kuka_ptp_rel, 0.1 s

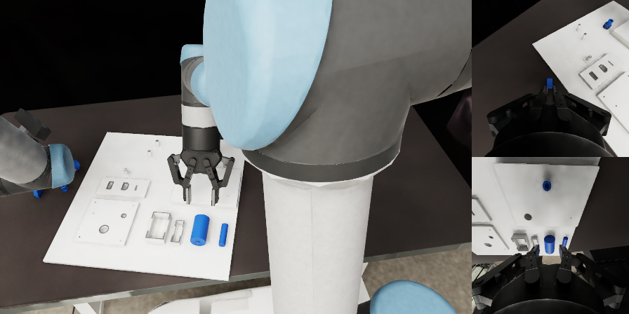R joints -170 -75 114 -101 -78 22, 351 2 77, -48 12 -87, -24 -97 0, 44. L joints -176 -65 128 -171 -114 50, 524 321 31, 33 -38 -86, -77 -64 0, 11. Camera -127 -14 708, 67 -8 -74, -15 -99 -2

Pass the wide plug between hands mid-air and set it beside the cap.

L: PTP_REL {A1 0.02, A2 -0.12, A3 0.02, A4 0.10, A5 -0.01, A6 0.02}
L: GRIP(0.0)
